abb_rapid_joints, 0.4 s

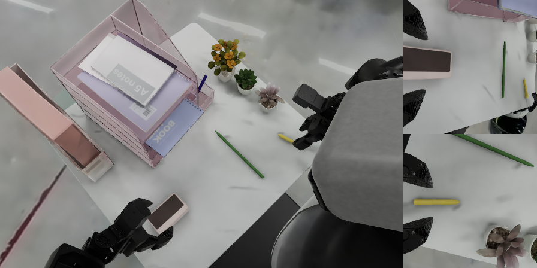R joints 117 -92 -74 -139 -98 29 -42, 224 -273 56, 25 9 -96, 32 -95 0, 51. L joints 93 103 55 -112 36 3 -35, 317 203 86, 1 -64 -76, -100 -1 0, 81. Camera 153 204 970, 29 -26 -92, -67 -74 0
T_ROB_R: MoveAbsJ [117.5,-91.9,-74.2,-138.8,-97.7,29.0,-41.9], vmax, fine, tool0;
T_ROB_R: g_MoveTo 50.5;
T_ROB_L: MoveAbsJ [92.9,102.5,55.2,-112.0,36.0,2.6,-35.0], vmax, fine, tool0;
T_ROB_L: g_MoveTo 81.1;

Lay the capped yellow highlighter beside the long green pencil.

T_ROB_R: MoveAbsJ [120.8,-97.8,-71.5,-132.5,-94.3,23.5,-40.8], vmax, fine, tool0;
T_ROB_R: g_MoveTo 23.7;
T_ROB_L: g_MoveTo 84.0;
